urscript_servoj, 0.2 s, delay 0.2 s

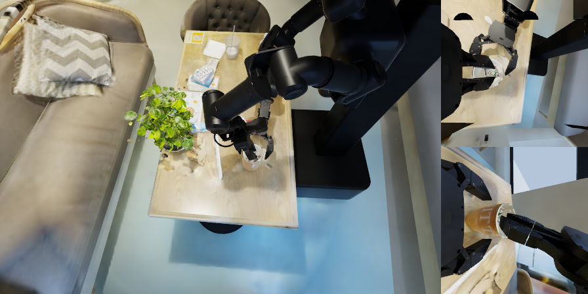R joints -40 -6 86 -82 -38 12 2, 304 340 58, 15 91 -39, 99 -16 0, 108. L joints 53 160 -1 -81 -6 -65 -9, 306 337 126, -38 -5 -92, -14 99 0, 24. Camera 403 828 1114, 4 -46 -89, -100 -7 -1
servoj([-0.7040, -0.0970, 1.5033, -1.4343, -0.6639, 0.2145, 0.0265]) # right
rq_move(0) # right
servoj([0.9172, 2.7930, -0.0177, -1.4196, -0.1107, -1.1340, -0.1654]) # left
rq_move(197) # left

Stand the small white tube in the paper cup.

servoj([-0.7823, -0.2622, 1.4391, -1.8069, -0.7853, 0.4157, -0.0643]) # right
servoj([0.7676, 2.7964, -0.0258, -1.3413, -0.0492, -1.3555, -0.2355]) # left
rq_move(112) # left
